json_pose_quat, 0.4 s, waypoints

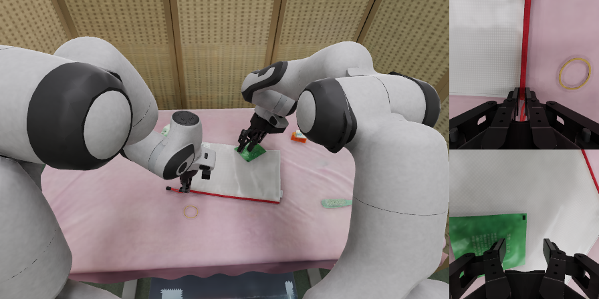R 595 -100 44, -27 38 -89, -53 71 47, 50. L 424 115 30, 0 8 -100, -100 8 1, 8. Camera -56 7 795, 65 -2 -76, -1 -100 3
{"right": {"position": [0.595, -0.100, 0.044], "rotation": [0.069, 0.305, -0.922, -0.229], "gripper": 0.050}, "left": {"position": [0.424, 0.115, 0.030], "rotation": [0.025, -0.676, 0.736, 0.029], "gripper": 0.008}}

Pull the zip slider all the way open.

{"right": {"position": [0.620, -0.123, 0.027], "rotation": [0.089, 0.360, -0.900, -0.227]}, "left": {"position": [0.351, 0.148, 0.043], "rotation": [0.025, -0.698, 0.715, 0.025], "gripper": 0.000}}
